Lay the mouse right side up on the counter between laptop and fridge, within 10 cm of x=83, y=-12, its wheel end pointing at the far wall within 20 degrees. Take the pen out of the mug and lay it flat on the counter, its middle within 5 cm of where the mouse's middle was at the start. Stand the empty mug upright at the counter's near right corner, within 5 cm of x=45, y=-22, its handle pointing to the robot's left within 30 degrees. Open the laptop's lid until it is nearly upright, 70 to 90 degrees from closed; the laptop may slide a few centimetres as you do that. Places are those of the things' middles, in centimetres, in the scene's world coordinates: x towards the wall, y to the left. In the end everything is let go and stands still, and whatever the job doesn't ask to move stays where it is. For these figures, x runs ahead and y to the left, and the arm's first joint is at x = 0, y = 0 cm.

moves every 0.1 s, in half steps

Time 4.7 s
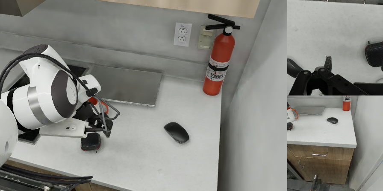C544 R463658365526597505405524522082e450550250

R521504507502494502500
R541506514503486504500
R577512524506478509500
R592514529506472511500
R607518533508468513500
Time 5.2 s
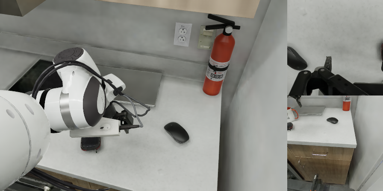C544 R479661370518597513402518505082e454550253

R607518533508466513500
R605518535510466514500
R607518537509466515500
R606522539508466513500
R604524540508466513500
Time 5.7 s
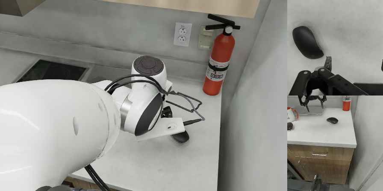C544 R508666378502597523404508475082e465552265

R604528540510464514500
R604530538509464515500
R595530535508468513500
R584530533508472511500
R557522525506480509500
